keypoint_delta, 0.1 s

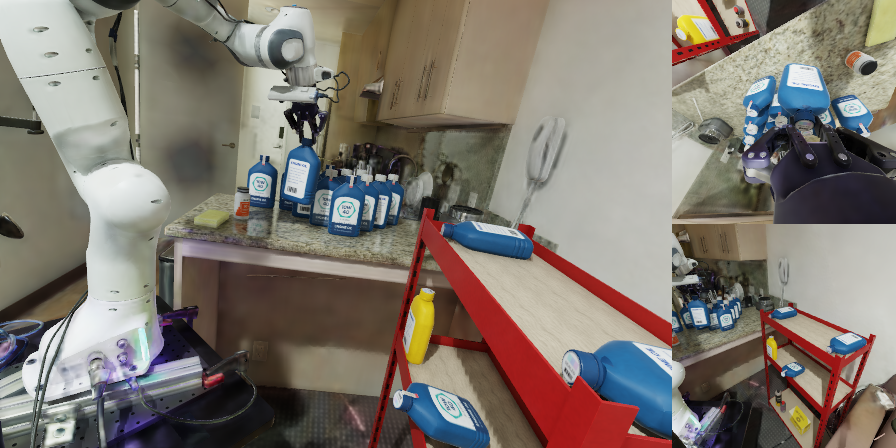R -81 45 1060, 19 91 37, -94 6 34, 36. Camera 342, 4 27 96, 99 -15 0

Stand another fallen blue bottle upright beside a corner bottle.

R473512515457502520523498491
